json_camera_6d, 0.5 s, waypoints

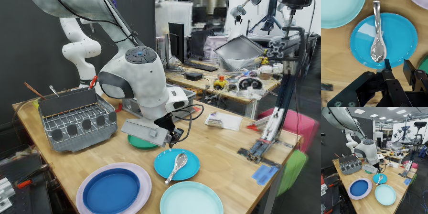R 24 122 667, 20 70 69, -85 -22 48, 27. Camera 540, -5 -90 -43
{"arm": {"position": [0.024, 0.122, 0.667], "rotation": [-0.488, 0.680, -0.547, -0.848, -0.223, 0.480], "gripper": 0.027}}

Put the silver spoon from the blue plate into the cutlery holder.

{"arm": {"position": [0.045, 0.138, 0.668], "rotation": [-0.421, 0.722, -0.549, -0.878, -0.171, 0.448], "gripper": 0.027}}
